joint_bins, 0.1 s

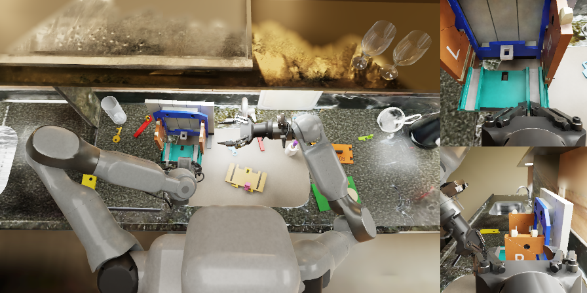R joints -33 45 5 96 37 -20 -69, 455 -12 217, 1 97 -26, 100 -1 1, 76. L joints 130 57 -77 -133 -145 -18 -64, 383 95 90, 54 -1 -84, -5 -100 -1, 7. Camera 50 -5 1217, 33 -1 -94, 1 -100 1

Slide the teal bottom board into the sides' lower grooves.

128 128 128 128 128 128 128 217 128 128 128 128 128 128 128 0
